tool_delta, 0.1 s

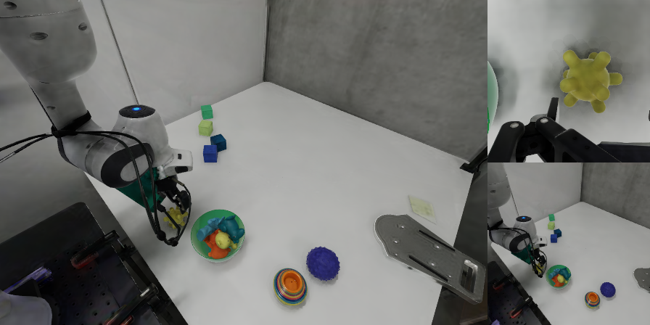R -215 579 407, 0 100 1, -85 -1 53, 88. Camera 650, 1 69 72, 100 -1 0

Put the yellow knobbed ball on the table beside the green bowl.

R509500444500502499499
